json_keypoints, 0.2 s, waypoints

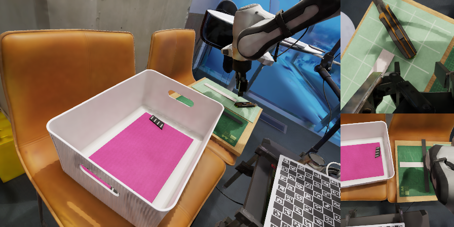R 538 -387 112, -32 -30 -90, -51 86 -11, 56. Camera 455 442 440, 33 -73 -60, -77 -57 27
{"arm": {"points": [576.3, -350.2, 219.7, 557.0, -419.2, 116.2, 518.5, -354.0, 107.9]}}

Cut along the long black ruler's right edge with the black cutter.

{"arm": {"points": [562.4, -364.1, 208.7, 543.5, -439.8, 109.9, 495.9, -381.0, 103.2]}}
